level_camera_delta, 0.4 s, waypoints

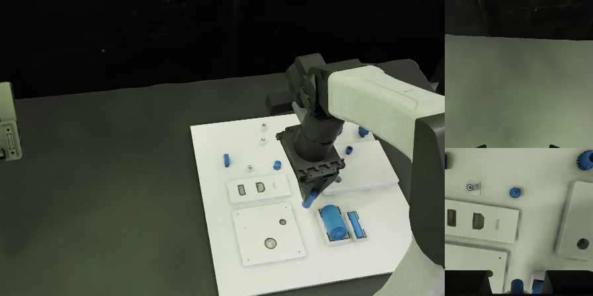R 161 639 410, -5 99 11, 95 2 31, 13. L -323 499 383, -15 72 68, 98 0 21, 73. Camera 714, 1 78 63, 100 -2 0

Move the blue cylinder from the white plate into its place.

R449498471520476507487 L500500500500500500500
